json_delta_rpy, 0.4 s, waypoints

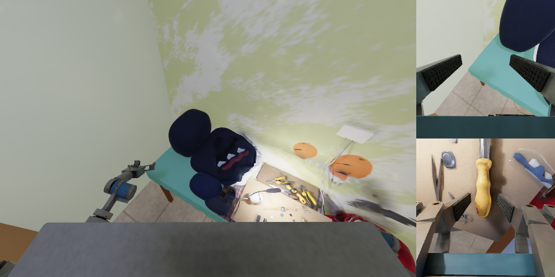R 175 -577 22, 1 0 -100, -15 -99 -1, 58. L 570 403 223, 75 1 -67, 2 -100 0, 93. Base. Camera 51 -1 1011, 69 0 -73, 0 -100 -1

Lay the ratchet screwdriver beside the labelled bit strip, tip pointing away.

{"right": {"position": {"x": 0.2, "y": -0.1, "z": -0.8}, "rotation": {"roll": -0.1, "pitch": 0.2, "yaw": 0.0}, "grip": 0.18}, "left": {"position": {"x": -0.4, "y": 0.3, "z": -0.1}, "rotation": {"roll": 0.0, "pitch": 0.1, "yaw": 0.0}}, "base": {"forward": 0.0, "left": 0.0, "turn_left": 0.1}}
